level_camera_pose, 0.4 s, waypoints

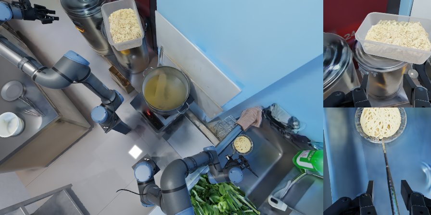R 519 1283 -75, 33 92 21, 55 0 -84, 40. L -662 853 814, 69 58 43, 53 0 -85, 50. Camera 1510, 0 97 25, 100 0 0
R630821231533592521555500416040 L335713454569558543553500415050

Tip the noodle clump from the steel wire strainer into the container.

R630824231532592522556500417040
